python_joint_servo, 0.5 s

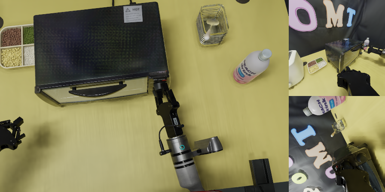R joints -2 127 -164 -61 -111 68 247, 356 -39 142, 98 21 5, -4 43 -90, 34. L joints 27 -89 68 90 67 73 -98, 286 340 190, 70 -53 -47, -61 -80 0, 0. Camera 166 24 869, 24 -2 -97, -7 -100 0
right.servo_j([-0.038, 2.211, -2.866, -1.070, -1.934, 1.189, 4.306])
right.gripper.move(0.034)
left.servo_j([0.463, -1.560, 1.182, 1.566, 1.175, 1.269, -1.719])
left.gripper.move(0.000)

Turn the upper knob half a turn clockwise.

right.servo_j([-0.026, 2.205, -2.873, -1.077, -1.912, 1.192, 5.376])
right.gripper.move(0.027)
